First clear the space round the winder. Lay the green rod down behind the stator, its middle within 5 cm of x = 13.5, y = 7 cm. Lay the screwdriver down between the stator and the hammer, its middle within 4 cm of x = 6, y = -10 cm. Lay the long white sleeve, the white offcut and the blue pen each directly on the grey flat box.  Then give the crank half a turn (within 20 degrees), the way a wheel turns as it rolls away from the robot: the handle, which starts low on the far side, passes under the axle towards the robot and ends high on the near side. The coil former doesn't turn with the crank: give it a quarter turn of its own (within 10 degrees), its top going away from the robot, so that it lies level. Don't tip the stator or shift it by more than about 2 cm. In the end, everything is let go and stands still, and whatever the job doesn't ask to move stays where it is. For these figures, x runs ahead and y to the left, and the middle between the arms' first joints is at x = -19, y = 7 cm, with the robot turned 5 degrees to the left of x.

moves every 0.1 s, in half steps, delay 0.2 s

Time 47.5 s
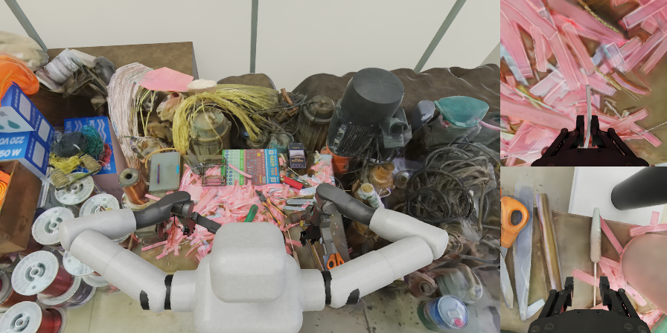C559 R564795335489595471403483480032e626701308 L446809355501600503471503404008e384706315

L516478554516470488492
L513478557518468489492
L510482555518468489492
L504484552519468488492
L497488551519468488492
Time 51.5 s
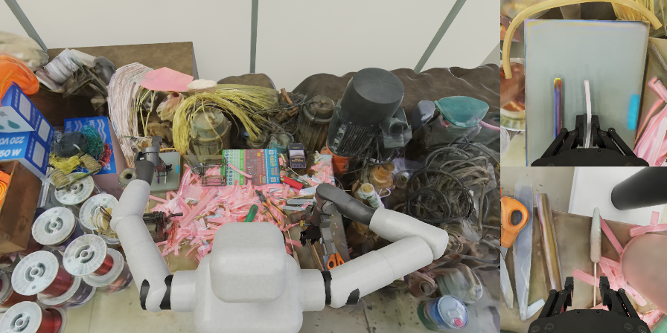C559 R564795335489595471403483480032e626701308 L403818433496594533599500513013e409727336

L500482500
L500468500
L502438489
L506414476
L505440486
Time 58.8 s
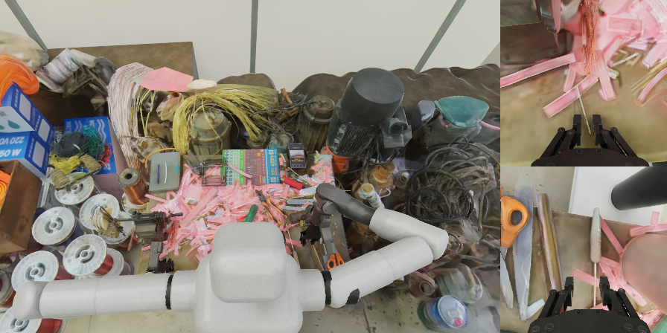C559 R564795335489595471403483480032e626701308 L420821326503579562600500495014e374703273

L499508501
L499508499
L499508499
L499508499
L500500500
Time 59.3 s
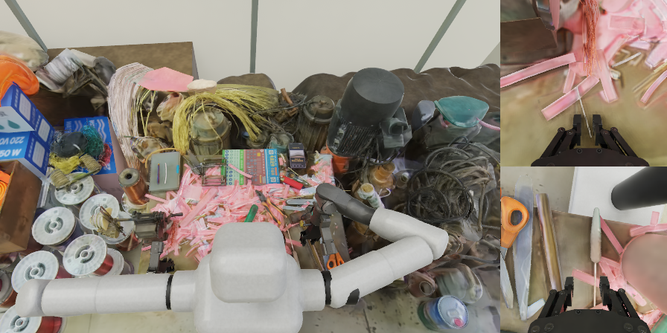C559 R564795335489595471403483480032e626701308 L420823327503578562600500495014e374705274

L500500500500500500500
hold
hold
L500502500
L500504500
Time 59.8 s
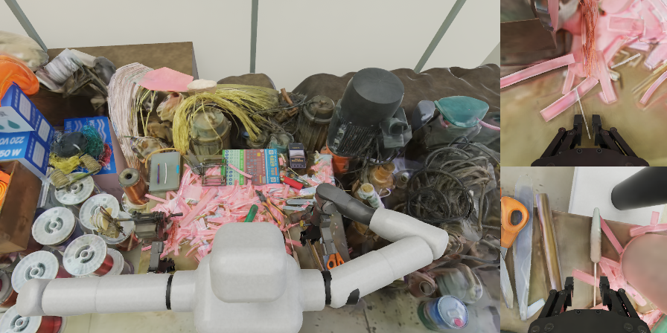C559 R564795335489595471403483480032e626701308 L421823327503578562600500495013e374705275

L499506499500500500494
L499508499500500500494
L497508497499500501489
L496508496499500501493
L494506495
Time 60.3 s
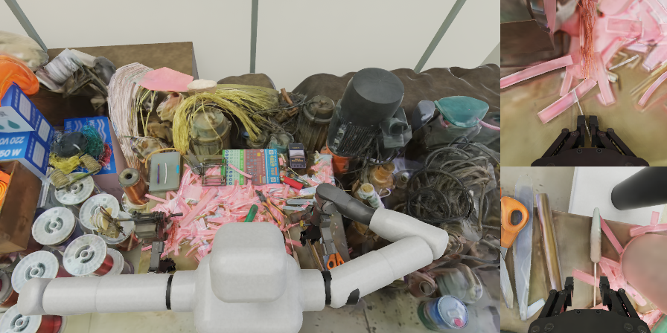C559 R564795335489595471403483480032e626701308 L421823328504578563600499495004e374706275

L494506495
L494494495
L494480495
L518458519
L545444543
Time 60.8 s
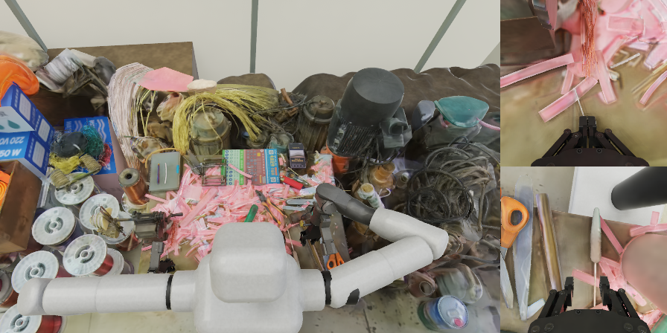C559 R564795335489595471403483480032e626701308 L421823327503578562600499495001e374705275

L536460538
L512482516
L499498501
hold
hold
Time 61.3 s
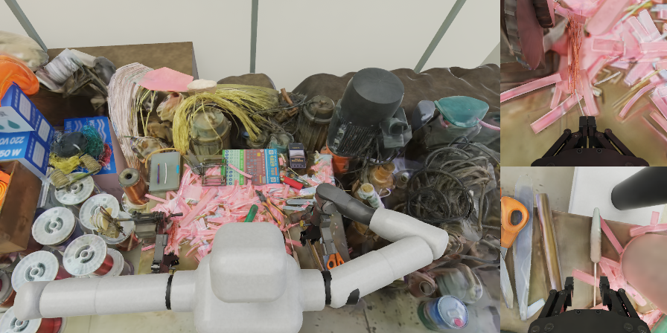C559 R564795335489595471403483480032e626701308 L426816332503578562600499495001e374703273

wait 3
L513496512514500499499
L525494520527500500499
L532502515531500498499
L532504518534498498499
L533506527520500499499
L536506535508502500499
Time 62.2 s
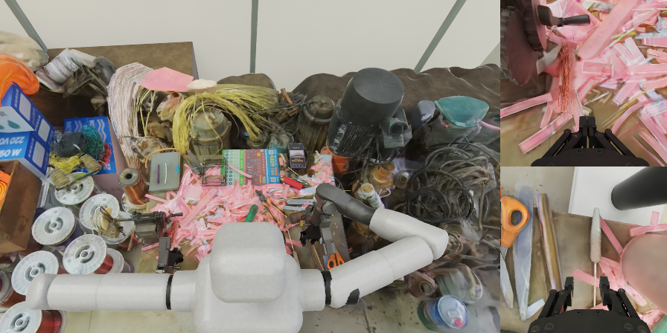C559 R564795335489595471403483480032e626701308 L430813337503563578600500496001e374711280

L530494554500502500499
L527492562492502500499
L526482572490502499499
L528482574490504499499
L528480574492504500499
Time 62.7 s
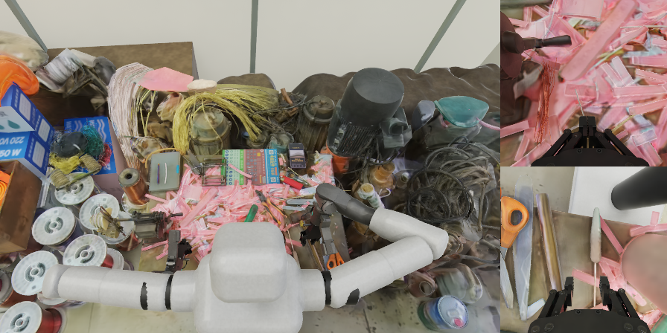C559 R564795335489595471403483480032e626701308 L437814348503563578600500495001e376720287

L525482574492504500499
L526482572492504500499
L522482574490502502499
L524484575489502501499
L524482578492504500499e513518533
